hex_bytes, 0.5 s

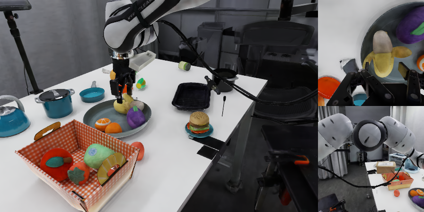R -143 388 755, -4 100 2, -39 0 -92, 70. Camera 458, -1 49 87, 100 3 0

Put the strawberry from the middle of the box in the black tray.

7AE90E6EF8007FF7F4341
